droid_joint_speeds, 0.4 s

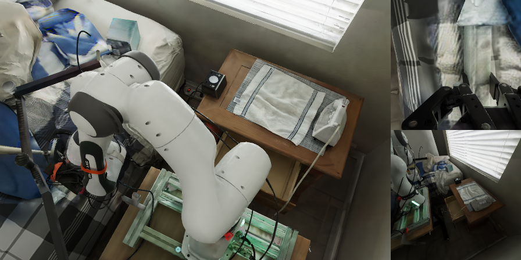R joints 75 52 10 -127 -22 199 108, -49 569 297, -21 37 -90, 13 93 35, 32. Camera -202 -3 1433, 41 17 -89, 40 -92 1

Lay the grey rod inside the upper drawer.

[-0.14, -0.28, 0.06, -0.30, -0.08, 0.00, 0.01, 1.00]
